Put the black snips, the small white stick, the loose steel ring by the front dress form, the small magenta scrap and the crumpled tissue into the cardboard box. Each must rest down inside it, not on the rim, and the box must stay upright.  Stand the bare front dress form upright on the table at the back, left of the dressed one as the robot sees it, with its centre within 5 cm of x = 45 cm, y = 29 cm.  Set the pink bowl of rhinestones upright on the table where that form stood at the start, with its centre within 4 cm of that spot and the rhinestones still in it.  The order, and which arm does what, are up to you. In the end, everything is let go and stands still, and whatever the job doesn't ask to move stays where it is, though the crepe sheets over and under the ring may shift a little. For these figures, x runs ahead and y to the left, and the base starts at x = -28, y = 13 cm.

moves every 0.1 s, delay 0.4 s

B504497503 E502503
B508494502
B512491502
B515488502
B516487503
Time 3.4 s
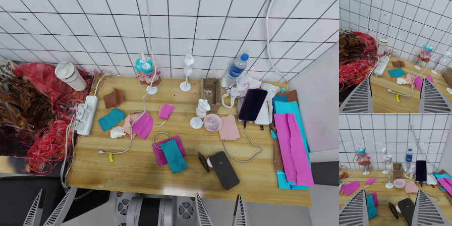C570 R533640231502536593600502498119e508597070 L406640235505536593595470506118e414595072 E500542

B517486503
B517486503
B517486503
B517486502
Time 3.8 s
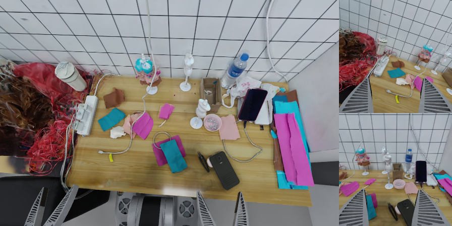C570 R535640234501536593600502498119e509597072 L407640237505536593595470507118e416595073 E500542

B517486502
B517486502
B517486503
B517486503
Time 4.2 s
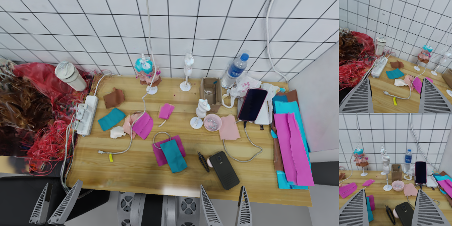C570 R538640238501536593600502499119e513597076 L410640241504536593595470507118e420595077 E500542

B517486503
B517486502
B517486502
B517486502
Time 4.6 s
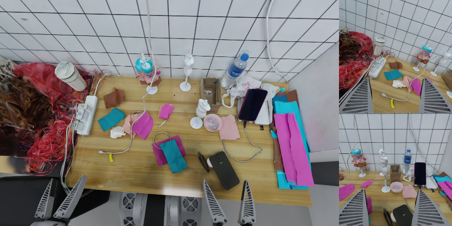C570 R540640242500536593600502499119e517597080 L413640244504536593595470507118e423595080 E500542

B517487503
B517486503
B517486503
B517486502
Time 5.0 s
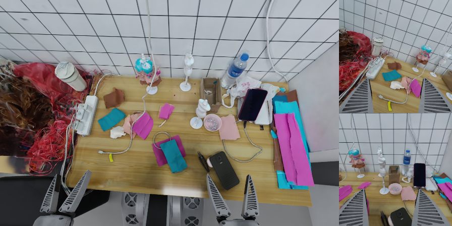C570 R543640246500536593600502499119e520597084 L416640248504536593595470508118e427595084 E500542

B517486502
B517486502
B517486502
B517486503
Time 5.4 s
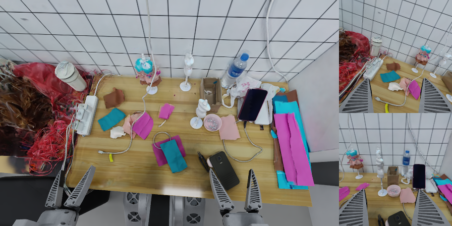C570 R546640250499536593600502500119e524597088 L418640251503536593595470508118e430595087 E500542

B517486503
B517486503
B517486503
B517486502
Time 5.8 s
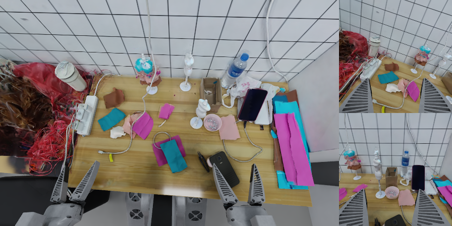C570 R549640254499536593600502500119e527597092 L421640255503536593595470509118e434595091 E500542

B517486502
B517486502
B517486502
B517486503
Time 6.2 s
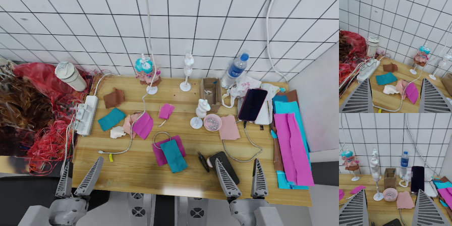C570 R552640258499536593600502501119e531597096 L424640258502536593595470509118e438595095 E500542

B517486503
B517486503
B517486503
B517486502
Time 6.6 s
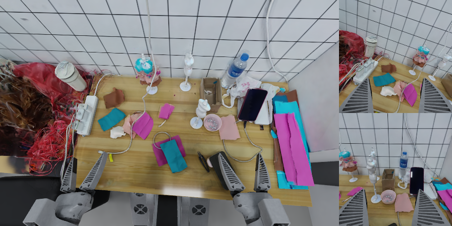C570 R555640262498536593600502501119e535597100 L427640262502536593595470510118e441595098 E500542

B517486502
B513489502
B509492501
B505495501
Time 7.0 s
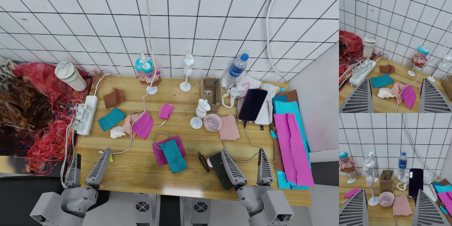C570 R557640266498536593600502502119e538597104 L430640265501536593595470510118e445595102 E500542

hold
hold
hold
hold
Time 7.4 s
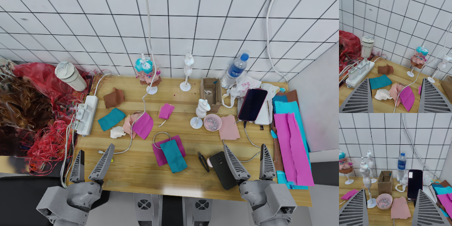C570 R560640270498536593600502502119e541597107 L432640268501536593595470510118e447595105 E500542

L513498504500504501500
L526496508500507503500
L544499514501512505500e459518510
L556504519501516506500e450528519
L564507520501519507493
L563507521502518507493
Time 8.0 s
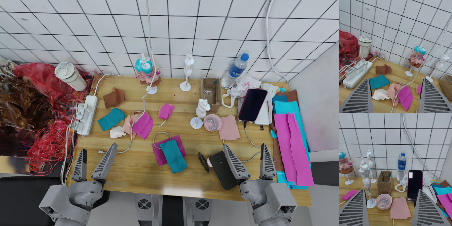C570 R560640270497536593600502502119e541597108 L437639270505536593596471506118e443598107 E500542

L562507522503518507493
L561507522504518507500
L561506522504518506494
L561506522504518506500
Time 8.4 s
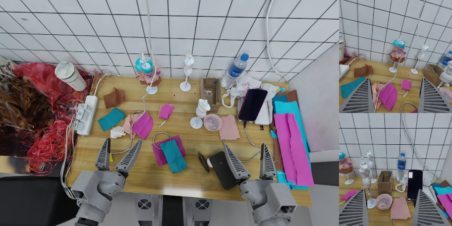C570 R560640270497536593600502502119e541597108 L459641276522536591597478486114e430608115 E500542

L560504523505517506494
L559503523505517506496
L557503523505516506494
L554503524505515505495
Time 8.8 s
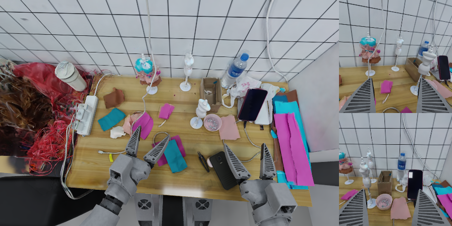C570 R560640270497536593600502502119e541597108 L485644284542535584591487460106e420622134 E500542

L540503522504511503500
L528502520504507503500
L514500512503504502500
L503498506
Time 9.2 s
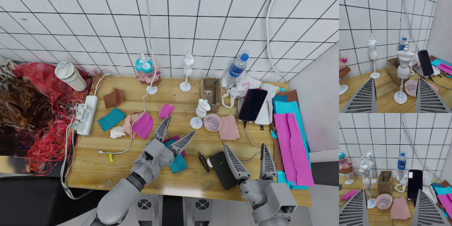C570 R560640270497536593600502502119e541597108 L511647291559534573579495439098e416632158 E500542

L500499502
hold
hold
L508503511
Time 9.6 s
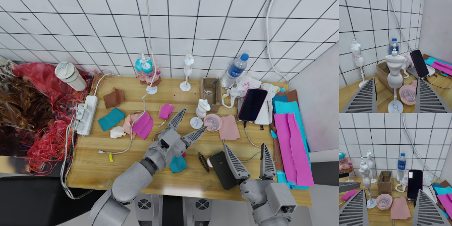C570 R560640270497536593600502502119e541597108 L521648297565534569573500431097e417634172 E500542

L517507521
L521508528
L523508530
L518506524
L513503518
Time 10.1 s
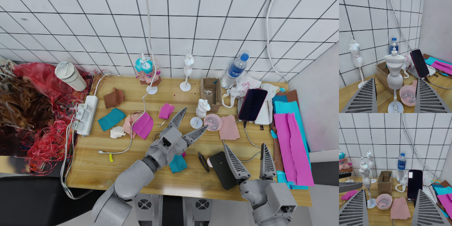C570 R560640270497536593600502502119e541597108 L524650299565534568572500431097e418635175 E500542

L507501510501499499495
L503499505500499499495
L501500501500500500492
L500501500500500500492
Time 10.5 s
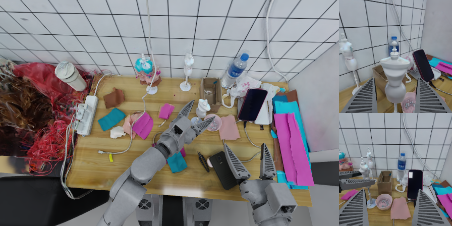C570 R560640270497536593600502502119e541597108 L532654309565534568573500431097e424636184 E500542

L500502500500500500492
L500501500500500500492
L500500500500500500492
L500500500500500500492
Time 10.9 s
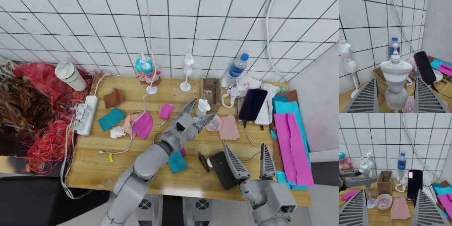C570 R560640270497536593600502502119e541597108 L533653311565533569573500432087e426636186 E500542

L500500500500500500492
L500500500500500500492
L500500500500500500492
L500500500500500500492
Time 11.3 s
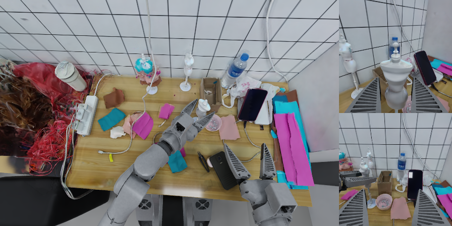C570 R560640270497536593600502502119e541597108 L533654311565533569573500432074e426636186 E500542

L500500500500500500492
L500500500500500500492
L500500500500500500492
L500500500500500500492
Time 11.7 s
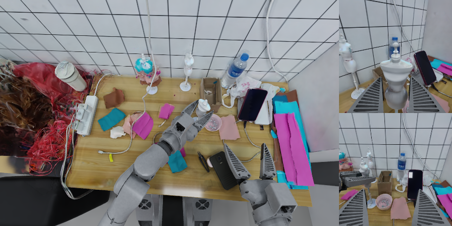C570 R560640270497536593600502502119e541597108 L533654311565533569573500432061e426636186 E500542

L500500500500500500492
L500500500500500500492
L500500500500500500492
L500500500500500500495
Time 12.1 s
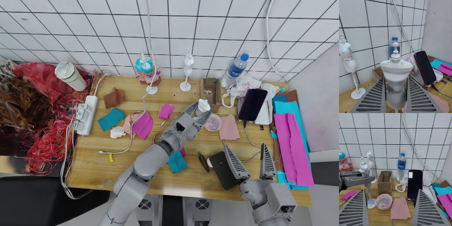C570 R560640270497536593600502502119e541597108 L533654311565533569573500432048e426636186 E500542

L488492498500500500495
L477484495500499500506
L465480491
L458479487
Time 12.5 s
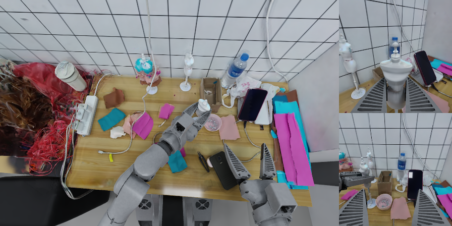C570 R560640270497536593600502502119e541597108 L533654311565533569573500432044e425636186 E500542

L453479487499499500500
L453480486
L454480485
L454481485499500500500
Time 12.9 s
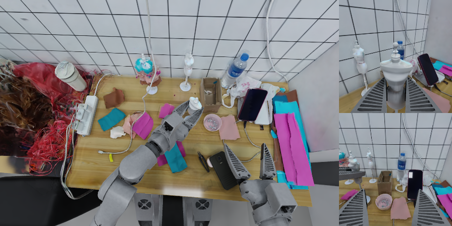C570 R560640270497536593600502502119e541597108 L521646310563532570574501433044e420635182 E500542

L454482487499499500500
L454482490
L454482495499499500500
L453483500499498500500
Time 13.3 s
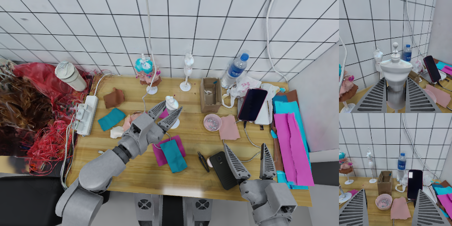C570 R560640270497536593600502502119e541597108 L500636306562532571575501434044e411632175 E500542

L454485509499498500500
L455485518499498500500
L459488529500497500500
L462490537500496499500
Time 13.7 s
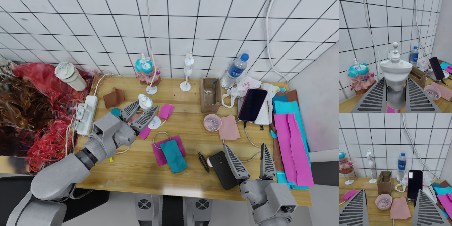C570 R560640270497536593600502502119e541597108 L478627304560533573577501436044e404628169 E500542

L469492545500496499500
L474494550501496500500
L478497553501496500500
L478499556501496500500
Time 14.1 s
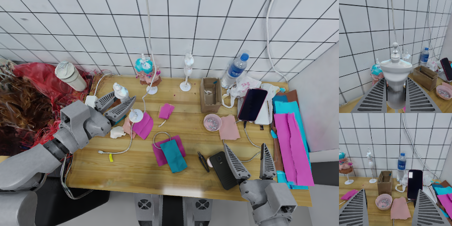C570 R560640270497536593600502502119e541597108 L459623313556534575580500440044e399625175 E500542

L480504556501495500500
L480508555502494500500
L483517550501494500500
L485525547501493500500
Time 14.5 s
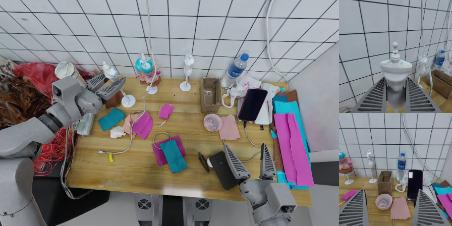C570 R560640270497536593600502502119e541597108 L449623333553534578583499444044e397622189 E500542

L488535537501493500500
L492542528501494499500
L496539516500495499500
L499533508500496500500
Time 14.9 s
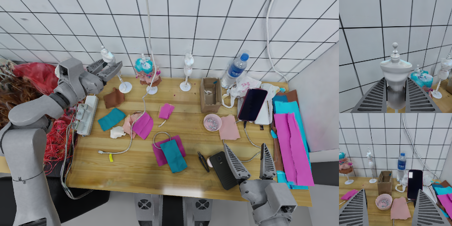C570 R560640270497536593600502502119e541597108 L441632356544534583588500453044e399621202 E500542

L500524503
L501519500
L500512500
L500508499
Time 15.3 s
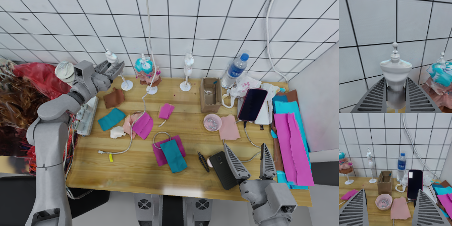C570 R560640270497536593600502502119e541597108 L438646364539533586591500459044e404623205 E500542

L500504499500499500536
L500503500500499500536
L501502500500500500521
L501501500500500500505
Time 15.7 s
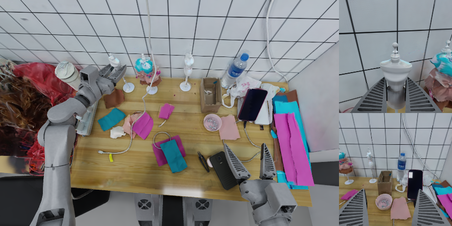C570 R560640270497536593600502502119e541597108 L438653365538533586592500460044e405624204 E500542

hold
hold
hold
hold
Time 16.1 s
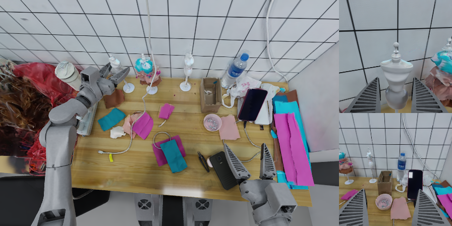C570 R560640270497536593600502502119e542597108 L438654365537533587592500461077e405624204 E500542

R490503505497494499500 L495495488
R479507511494488498500 L491491476
R464514521492480495487 L488491467
R453521528490474493487 L488491463
R450523532490472491486 L489493466
R453523533491472489492 L492495469
R454524533493472488487 L497498481
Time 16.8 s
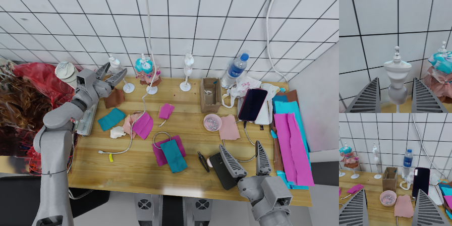C570 R554644272487543589599500514115e549606115 L436650359536532587592501461078e404625199 E500542

R458524533494472488491 L501502492
R462524531494472488487 L502502498
R466522532495471487491
R470519532496471487486e536467600
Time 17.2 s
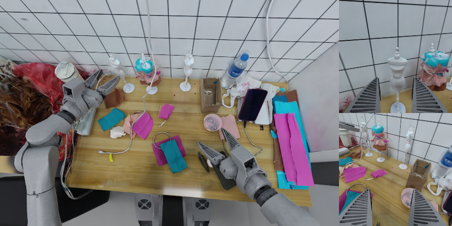C570 R532656282461560570585495552094e574628148 L431646347536533587592501461078e401626188 E500542

R473514536498471488491
R476509538500470488487
R476505539500470489491
R474502537501469490486
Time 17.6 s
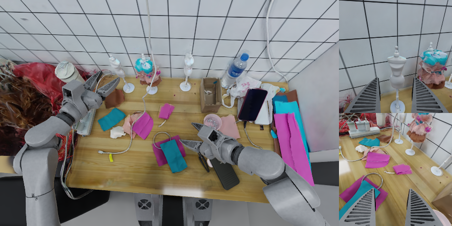C570 R511671288446574539553494585076e591626187 L431646346536533587592501461078e401626187 E500542

R469502532501468491491
R468504526501467491486
R467506522501465490490
R471506517503466490487e431466544
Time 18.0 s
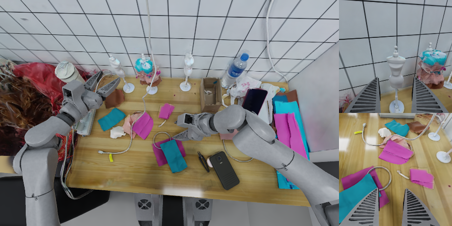C570 R500682294448585508509496600057e591613220 L431647346537533587592500461078e401626187 E500542

R473506513505466490492e428466532
R481499513506472492491
R486498508506478494494
R493500502503488497500
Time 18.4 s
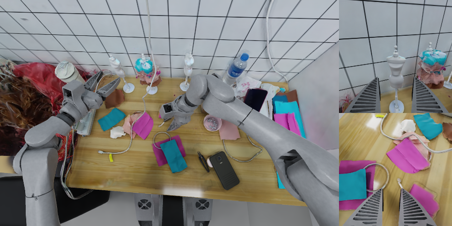C570 R490690300464592485461500592037e569604242 L431647346537533587592500461078e401626187 E500542

R496498500501496500500
hold
hold
hold
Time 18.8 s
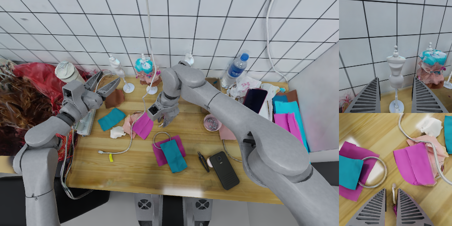C570 R484691304480596481432500573026e548595249 L431647346537533587592500461078e401626187 E500542

hold
R500505501
R501508502500501500500
R499509500
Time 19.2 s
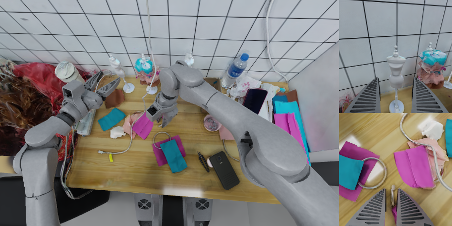C570 R483691303481596481430500572026e546595249 L431647346537533587592500461078e401626187 E500542

R499510498
R499509497500500500500e499497501
R499509497e501496502
R499503503500501500500
R499502503
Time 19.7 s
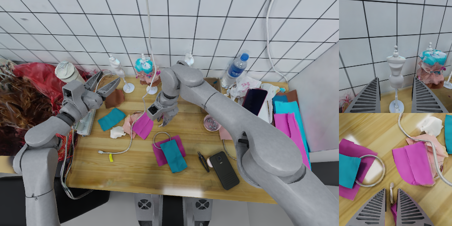C570 R484693305480596482431500573026e545595249 L431647346537533587592500461078e401626187 E500542

R499502501500500500495
R499503500500500500495e504497502
R499502499500500500492e505497502
R499501500501499500492e504501501
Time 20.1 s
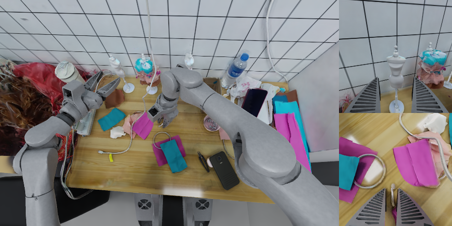C570 R484696304481596481432500573025e543594249 L431647346537533587592500461078e401626187 E500542

R499502498500500500492
R502504496499501500494
R501503497499500500495
R500503497499500500495
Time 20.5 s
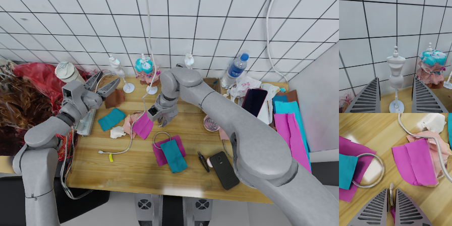C570 R483696305481597482432500573016e543593249 L431646346537533587592500461078e401626187 E500542

R498502497499500500495
R499501497500500500495
R499501497500500500495e504501501
R502501500500500500506e499501500
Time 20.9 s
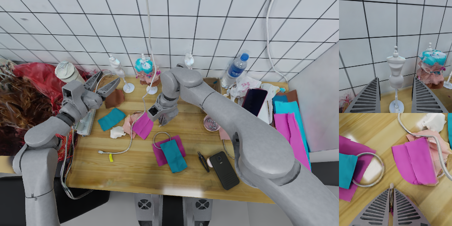C570 R484696305481597483432500573006e544593249 L431646346537533587592500461078e401626187 E500542

R502502500
hold
hold
hold
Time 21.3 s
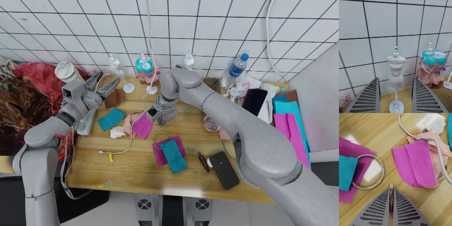C570 R483696305480596482432500573006e544594249 L431646346537533587592500461078e401626187 E500542

hold
R506493503500503500500
R512485507501506499500
R525472518502513499500
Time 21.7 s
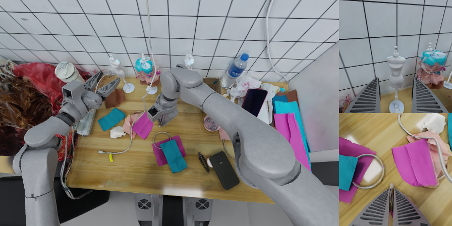C570 R483696305480596482432500573006e545593249 L431646346537533587592500461078e401626187 E500542

R533463526503518499500
R541462531504521499500e551470509
R540462531504521499500e545468506
R544460534505521497500
R543463531505521497500
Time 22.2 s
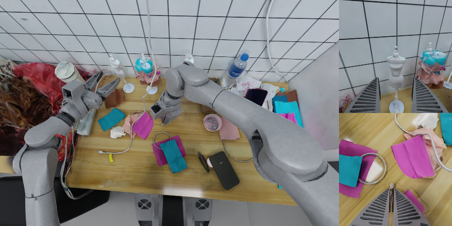C570 R489690307480597485441500581006e556590251 L431646346537533587592500461078e401626187 E500542

R545467529504521496500
R546469529504521495500
R547473527503521494500
R548476526503521493500e505478503
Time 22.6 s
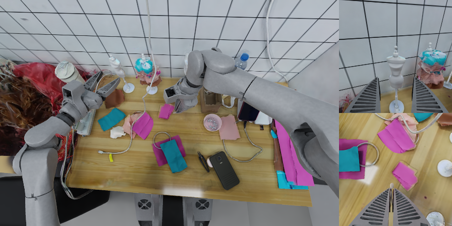C570 R508676318480598496471498596006e572579253 L431646346537533587592500461078e401626187 E500542

R549481524502520492500e498479505
R549482527502519491500
R536490520501515493500
R525497514500510495500
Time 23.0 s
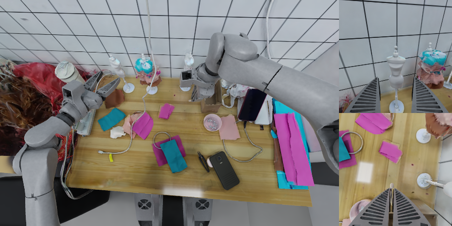C570 R525668326487599503496497600006e577574253 L431646346537533587592500461078e401626187 E500542

R512499508500505498500
R502499503
hold
hold
